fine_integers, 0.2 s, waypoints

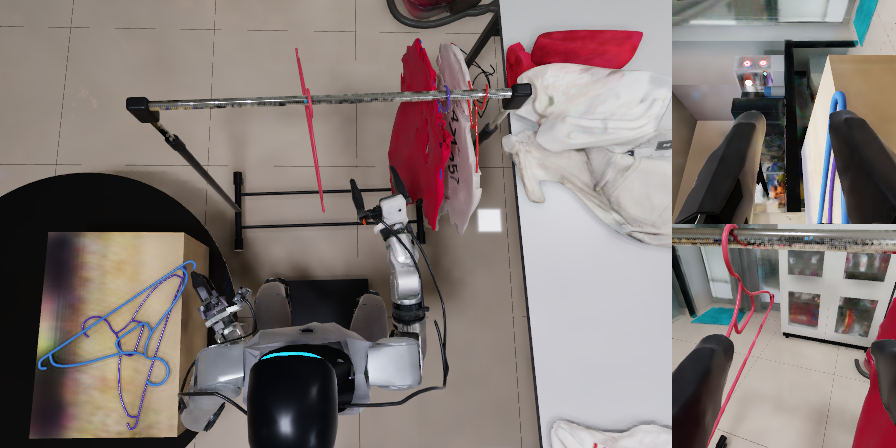R 352 -141 908, 95 29 -9, 29 -96 -2, 77. L 172 254 753, 87 49 0, 0 1 -100, 33. Camera 86 -25 1863, 18 -4 -98, -3 -100 3
35221,-14062,90814,-21621,-3002,-19612,7660,17195,25416,75305,-14065,8248,-8163,3278

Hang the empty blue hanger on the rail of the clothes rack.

35225,-14051,90834,-21615,-2997,-19608,7660,17166,25309,73102,-14294,7888,-7877,3446
